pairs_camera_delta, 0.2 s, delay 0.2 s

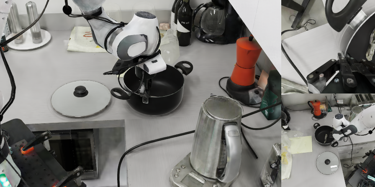R 20 23 1346, 0 80 60, 27 -58 77, 4. Camera 911, 0 -80 -60

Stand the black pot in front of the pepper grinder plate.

position x=-1 y=-67 z=-51 rotation rx=-0.1 ry=+0.0 rz=+0.1 grip=-4
